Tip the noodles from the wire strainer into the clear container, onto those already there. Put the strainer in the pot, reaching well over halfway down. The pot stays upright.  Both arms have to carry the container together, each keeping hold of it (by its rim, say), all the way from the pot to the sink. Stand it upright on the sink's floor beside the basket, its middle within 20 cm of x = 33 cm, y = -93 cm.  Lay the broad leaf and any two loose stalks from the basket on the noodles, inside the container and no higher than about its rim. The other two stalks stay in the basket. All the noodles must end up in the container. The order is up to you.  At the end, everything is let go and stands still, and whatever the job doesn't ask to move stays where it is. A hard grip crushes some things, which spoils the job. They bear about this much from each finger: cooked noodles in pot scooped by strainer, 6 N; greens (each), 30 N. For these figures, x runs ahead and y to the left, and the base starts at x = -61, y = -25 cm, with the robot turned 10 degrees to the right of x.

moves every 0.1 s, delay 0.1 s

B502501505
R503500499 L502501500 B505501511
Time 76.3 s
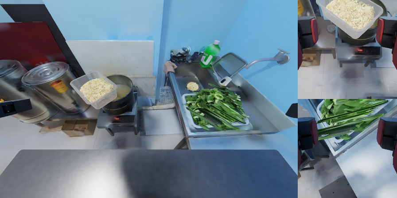C550 R625564283500581559580536451106e668525202 L377565299501562578600500499106e395536159 E500550

R503500499 L502502500 B507502516
B509503520
B510503521
B510503522
B511503522
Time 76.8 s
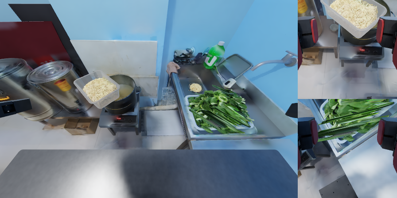C549 R623569283499581559580536452106e667530202 L375570298500562578600500500106e394541158 E500550

B510503523
B511504523
B510504523
B511504523
B511503523
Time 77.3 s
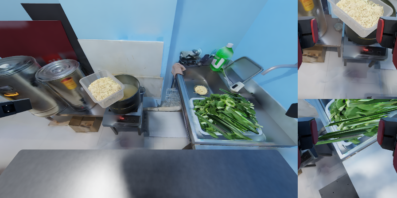C550 R623568290499581559581536453106e667528209 L375568303500562578600500500106e394539163 E500550

B511503523
B510503522
B510503523
B510503522
B510503523
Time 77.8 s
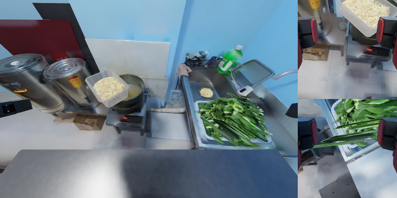C550 R624567287499581559580536453106e668527206 L376567300500562578600500500106e395538160 E500550

B511504523
B511504523
B511504523
B511503523
B510503523
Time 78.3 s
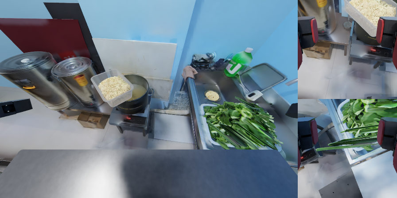C550 R626563283499581559580536452106e670523202 L378563296500562578600500500106e397534157 E500550

B510503522
B510503522
B511503522
B511503523
B511503523
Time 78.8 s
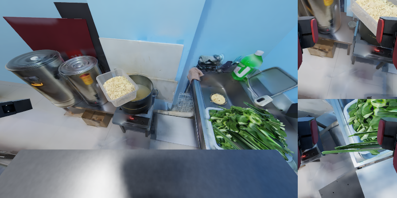C550 R623562282499581559580536452106e666522201 L375563298501562578600500500106e393534158 E500550

B511503523
B510503523
B510503523
B510503523
B511503523
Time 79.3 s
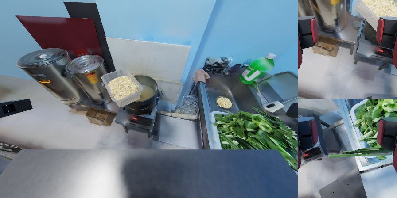C550 R624567283500581559580536452106e668527202 L377567299501562578600500499106e394538160 E500550

B511503522
B511503522
B511503522
B510503523
B510503523
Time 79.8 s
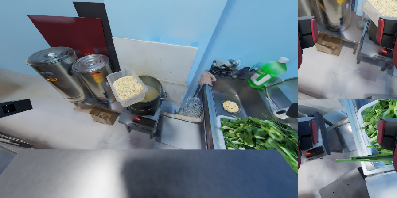C550 R623565287499581559580536452106e668525206 L376565300500562578600500500106e395536161 E500550

B510503523
B511503523
B511503523
B511503523
B511503523
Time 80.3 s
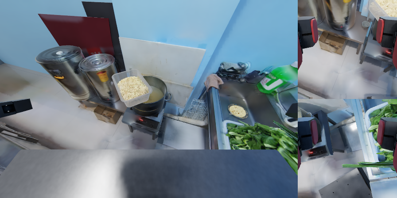C550 R622562282500581559579536451106e664523200 L374563301502562578600500498106e390534161 E500550

B510503523
B510503522
B510503522
B511503522
B511503523
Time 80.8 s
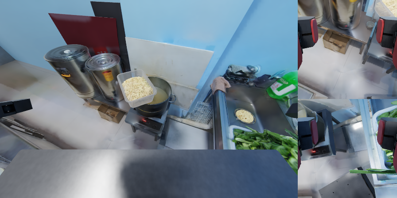C549 R625566291499581559580536452106e669526210 L377567304500562578600500500106e396538165 E500550

B511503523
B511503523
B510502523
B510502523
B510502523
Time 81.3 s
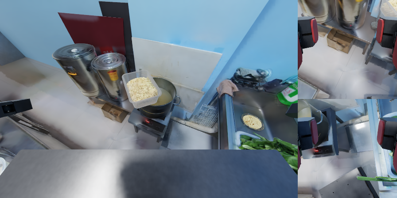C550 R626566284499581559580536452106e670526203 L378566297500562578600500500106e398537158 E500550

B511503523
B511503522
B511503522
B511503522
B511503523
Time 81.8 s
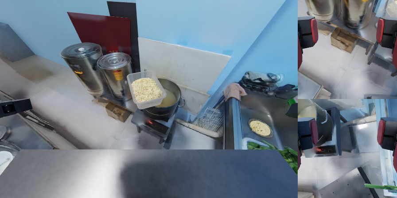C550 R626567284499581559580536452106e670527203 L378567298500562578600500500106e397538158 E500550

B510503523
B510502523
B510502523
B511502522
B511502523
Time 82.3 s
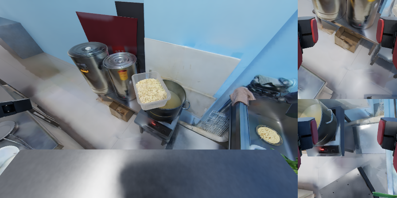C550 R624567287499581559581536453106e668527206 L376567300500562578600500500106e395538160 E500550

B511503523
B511503523
B511503523
B511503522
B510502522
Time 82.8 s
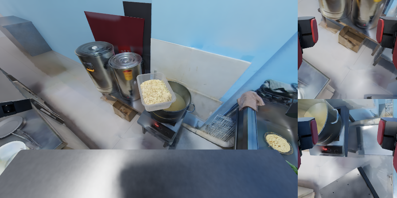C550 R624565283500581559580536452106e667526202 L376566299501562578600500499106e394537159 E500550

B510502522
B510502523
B508502517
B506501511
B504500507
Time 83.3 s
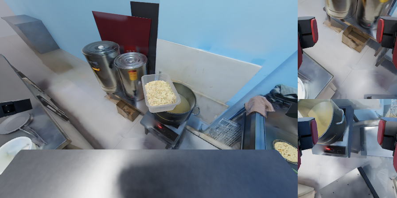C550 R624564283499581559580536452106e668524201 L376565298501562578600500500106e395536158 E500550

hold
hold
hold
hold
hold
E290499
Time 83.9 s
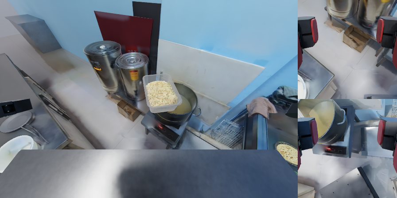C550 R625564282500581559580536451106e668524200 L377565298501562578600500499106e394536158 E492550

E290499
E334499
E406499
E474499
hold
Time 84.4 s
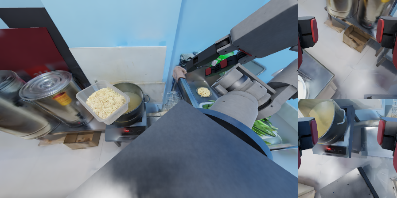C550 R560567353461581544592536516106e646527321 L364568202449562559576500565106e470539108 E458550

hold
R501502505499501500500e500501503
R504507519494504500500e498503510
R510517536489509499500e497506518
R519531549485513498500e496511524
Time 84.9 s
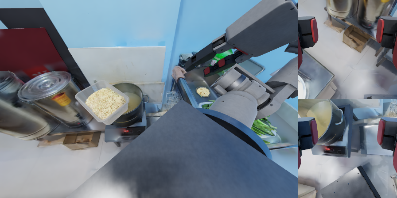C550 R562570362464584540593536508106e645529326 L364568201449562559575500566106e470539108 E458550

R530547554484515495500e496516526
R541563552482516492500e496519526
R548570541483515489500e496520521
R552570527485514488500e497520517
R546557515488511489500e499517511
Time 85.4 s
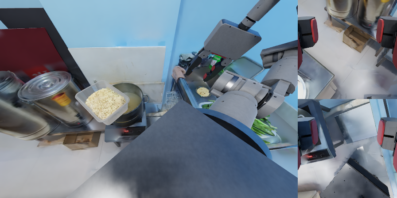C550 R583602385487597519595518473106e643537337 L364568201449562559575500566106e470539108 E458550

R529535505493506493500e499510506
R513515501497502497500e500504501
R502503500
hold
hold
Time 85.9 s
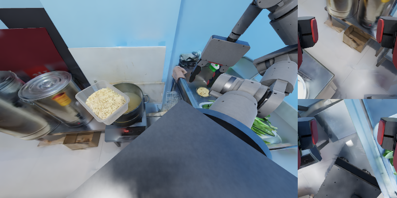C550 R592612386494599513594510467106e643541339 L364568201449562559575500566106e470539108 E458550

hold
R501501503e500500500
R503507509501503500500e500502501
R505514518501507499500e500505503
R509521526502510498500e499505505
R515529532503512497500e499509504
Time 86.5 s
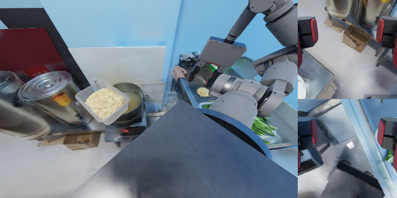C550 R593615392496599515592510461106e643542340 L364568201449562559575500566106e470539108 E458550

R520534536504513496500e500510503
R527539539504514495500e500511503
R533543540505513494500e501513501
R538544538507512492500e502515499
R543546535508511491500e503516497
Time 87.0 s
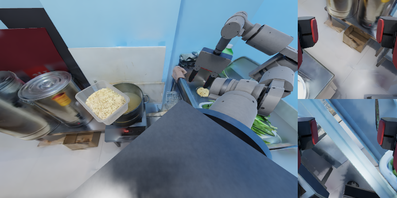C550 R609638414512596524579505439106e643549341 L364568201449562559575500566106e470539108 E458550

R545546531508509491500e504515495
R545542528508506491500e504514493
R543541521507503491500e504513491
R538537515507501492500e505512490
R534535509506500493500e505510488
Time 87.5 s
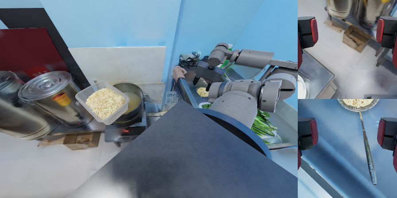C550 R632660427530589535573503432106e645556337 L364568201449562559575500566106e470539108 E458550

R528530506505498494500e504508489
R522528501504497495500e504507489
R517524498503496495500e504505490
R511518497502496496500e503503492
R507513496501497498500e502502494
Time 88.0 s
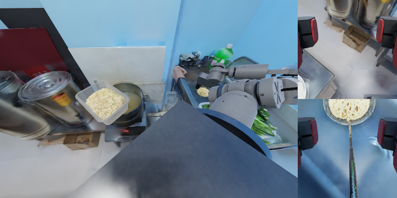C550 R643674427536583543577500436106e647559332 L364568201449562559575500566106e470539108 E458550

R503507498e501501496
R502503499e500501499
hold
hold
hold
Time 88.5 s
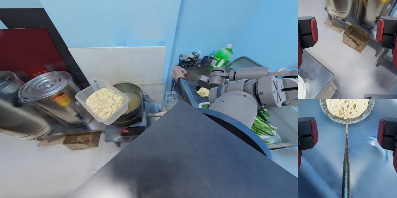C550 R643676426535583543578500437106e648560330 L364568201449562559575500566106e470539108 E458550

hold
R500506501500500500494
R502512503500500500494
R502513504500500500508
R501510503
R501510503500500500494
R502512503
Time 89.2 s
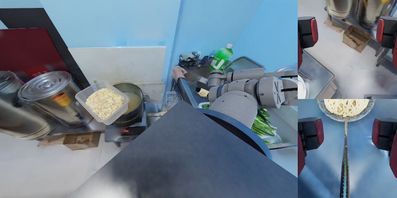C550 R644682427535583543577500437088e647561332 L364568201449562559575500566106e470539108 E458550

R502513504500500500514
R501510504
R501510503
R502512503
R502513504500499500493
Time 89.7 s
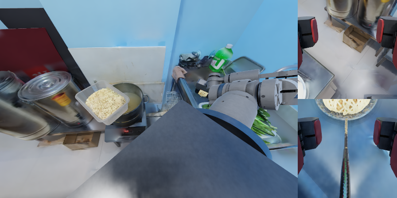C550 R645689429535583543577499437088e645563335 L364568201449562559575500566106e470539108 E458550

R501510504
R501510503500500500512
R502512503500500500493
R502513504500500500509
R500508503500500500505
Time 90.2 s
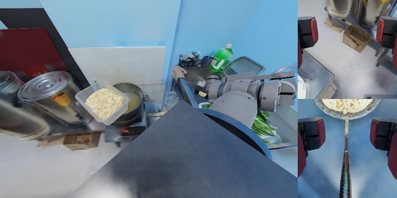C550 R647695431535583543578499437088e644567336 L364568201449562559575500566106e470539108 E458550

R501508502
R502511503500500500507
R502508502
R501508502500500500495
R502511503
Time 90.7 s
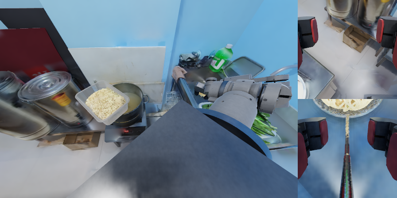C550 R647699432536583543578499437069e643571336 L364568201449562559575500566106e470539108 E458550

R500507502500500500460
R499501501500500501460
R500500500500500500493
R500500500500500500460
hold
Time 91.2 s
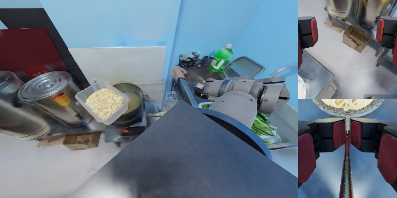C550 R648702433535583543578499437002e643573336 L364568201449562559575500566106e470539108 E458550

hold
hold
R500493500501500499499
R500488500502500499499
R501486500502500499499
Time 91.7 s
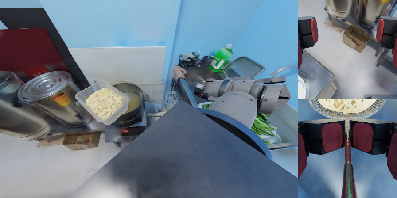C550 R647700432535583544578500437002e643572336 L364568201449562559575500566106e470539108 E458550

R502489500
R501490500501500498499
R501487501502500498499
R501484501502500498499
R501488500
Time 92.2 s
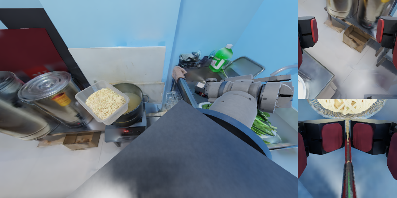C550 R647694432537581546578499437002e644569335 L364568201449562559575500566106e470539108 E458550

R501488501501500499499
R501486501
R501484501
R501485500
R501485501501500499499
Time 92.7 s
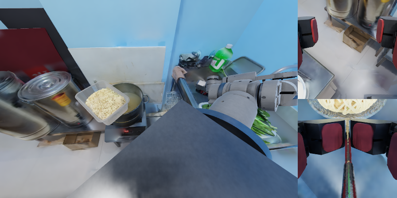C550 R647687432538580546578499437002e645565335 L364568201449562559575500566106e470539108 E458550

R501485500
R501485501
R501486500
R501485500
R501490500
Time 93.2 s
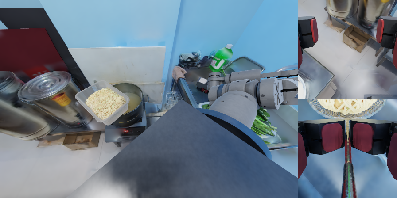C550 R647680432539579547578499437002e646561334 L364568201449562559575500566106e470539108 E458550

R501496501
hold
hold
hold
hold
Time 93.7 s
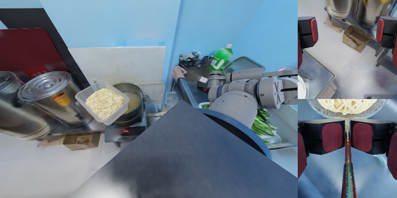C550 R647679432539579547578499437002e646560334 L364568201449562559575500566106e470539108 E458550

hold
R499497502e501499499
R497489506501501501499e499495503
R494479512e497488508
R489470516501502501499e494482514
R483462519502502501499e491476518
R474454521e488470521
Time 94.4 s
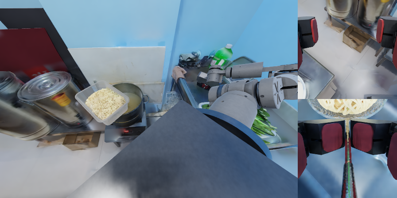C550 R643667439539579547576502435002e643553339 L364568201449562559575500566106e470539108 E458550

R465451519501501502499e484467523
R455448515500500503499e481464523
R445447509499498503499e477461522
R435446501498496503499e472459521
R427450491496494502499e467458520
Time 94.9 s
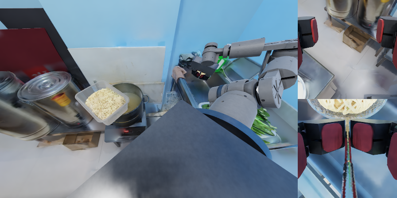C550 R617639445534581548577505437002e632534350 L364568201449562559575500566106e470539108 E458550

R423453479495493501499e463457518
R419456469494491501499e460458514
R423464456492489499499e459461510
R427468445491488497499e456462507
R436475438490487495499e455466504
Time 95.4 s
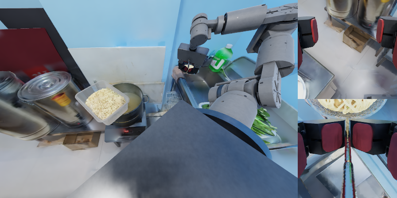C550 R576618427526587542587498451002e612514357 L364568201449562559575500566106e470539108 E458550

R445479432490486493499e455468500
R458482431490486492499e457472497
R469485431491486491499e460476495
R480487434492487490499e462479493
R489489442493488490499e465483492
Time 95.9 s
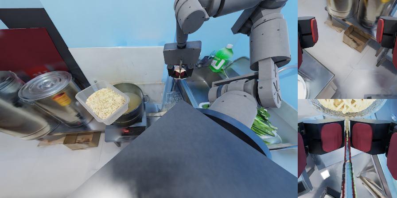C550 R555608391529589534595478477002e591500357 L364568201449562559575500566106e470539108 E458550

R496491451494490490499e471486493
R500493461495492491499e476490493
R501495473496494494499e484493495
R501496484498497497499e492496497
R502498495e497498499
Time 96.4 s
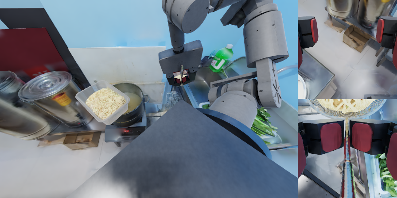C550 R554605374536588531593465493002e580495354 L364568201449562559575500566106e470539108 E458550

hold
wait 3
R497501502500499500499e498500501
R489504507501498502499e497501502
R477507515501495504499e496504505
R465510522502492505499e494506508
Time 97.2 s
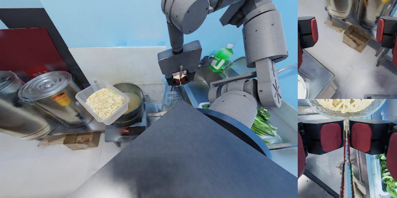C550 R550606377533588534594467496002e579496355 L364568201449562559575500566106e470539108 E458550

R454513528503490507499e492508510
R445514533504488509499e492510512
R437513535504486509499e492511513
R429512536504483509499e489513514
R422510535505481510499e490515515
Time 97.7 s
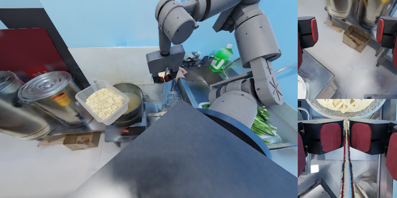C550 R519613394509589545597481517002e574501361 L364568201449562559575500566106e470539108 E458550

R415507533507479511499e490517515
R413505527507477510499e490518515
R411502520507475509499e490519515
R412499512508474509499e490520515
R414497504509474509499e491522515
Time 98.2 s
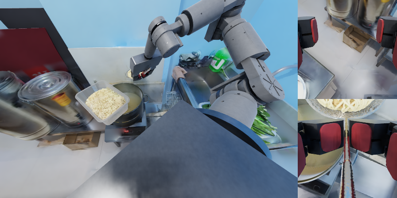C550 R474616407472581552583493555002e569511368 L364568201449562559575500566106e470539108 E458550

R417497495509473508499e491522514
R424497486509473506499e491522512
R431496478509474506499e492521511
R439497472509475505499e494520510
R447497467509476505499e494520509
